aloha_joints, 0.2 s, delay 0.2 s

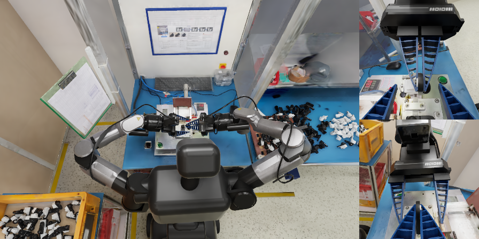R joints 28 -135 -29 -126 -34 -34 -42, 332 -26 282, 14 92 -38, 97 -4 26, 6. L joints -73 79 -61 -118 -27 -31 -8, 341 -21 262, 6 -95 -32, -97 3 -26, 62. Camera -161 46 1213, 50 -3 -87, -5 -100 0
[-1.280, 1.378, -1.059, -2.063, -0.471, -0.546, -0.134, 0.62, 0.480, -2.355, -0.514, -2.196, -0.588, -0.589, -0.742, 0.06]

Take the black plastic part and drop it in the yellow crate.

[-1.283, 1.373, -1.066, -2.067, -0.477, -0.536, -0.137, 0.22, 0.488, -2.358, -0.520, -2.196, -0.593, -0.586, -0.748, 0.00]
